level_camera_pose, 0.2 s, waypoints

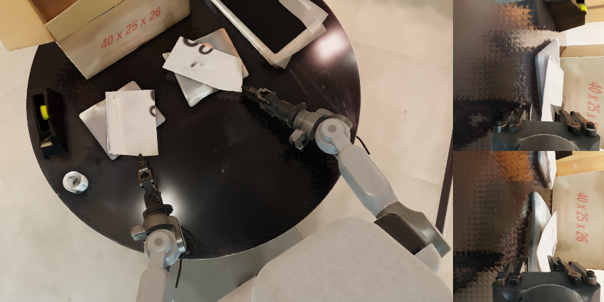R 59 1277 508, -77 31 56, -25 -95 18, 33. L -249 1289 295, -32 32 89, -11 -95 31, 33. Camera 1321, 0 97 24, 100 0 0
R515819377423531556475405518033 L438822324468532589489405531033

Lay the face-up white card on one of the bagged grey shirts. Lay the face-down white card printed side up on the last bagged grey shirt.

R527807370423530556476405518057 L440810311468531589490405529057
